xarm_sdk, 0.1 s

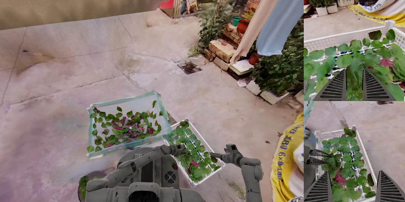R 344 -560 584, 56 14 -82, 24 -97 0, 119. L 444 -355 341, 24 -70 -67, -97 -24 -10, 41. Camera -68 -20 1695, 64 -1 -77, 0 -100 1
right.set_servo_cartesian([344.1, -559.9, 583.6, -179.7, -35.1, 13.9])
right.set_gripper_position(842)
left.set_servo_cartesian([444.3, -355.5, 341.0, -171.7, -47.3, -82.0])
left.set_gripper_position(290)

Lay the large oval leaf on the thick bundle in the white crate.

right.set_servo_cartesian([344.1, -559.7, 583.4, -179.6, -35.2, 13.9])
right.set_gripper_position(840)
left.set_servo_cartesian([444.2, -358.6, 344.1, -172.2, -47.9, -81.6])
left.set_gripper_position(278)
